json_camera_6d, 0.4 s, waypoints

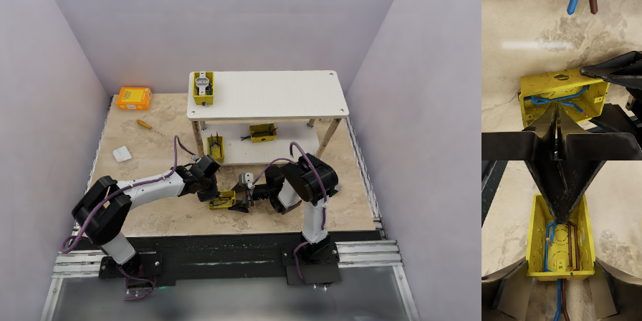R -37 149 1013, -98 14 11, -7 -85 52, 60. L -88 136 997, 28 19 94, 93 -29 -22, 0. Camera 983, 3 -50 -87
{"right": {"position": [-0.037, 0.149, 1.013], "rotation": [-0.163, -0.502, -0.850, -0.066, -0.854, 0.517], "gripper": 0.060}, "left": {"position": [-0.088, 0.136, 0.997], "rotation": [-0.230, -0.938, 0.259, 0.932, -0.289, -0.220], "gripper": 0.000}}

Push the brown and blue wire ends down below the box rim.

{"right": {"position": [-0.038, 0.149, 1.013], "rotation": [-0.162, -0.501, -0.850, -0.068, -0.854, 0.516], "gripper": 0.020}, "left": {"position": [-0.085, 0.142, 0.983], "rotation": [-0.178, -0.929, 0.323, 0.925, -0.270, -0.267], "gripper": 0.000}}
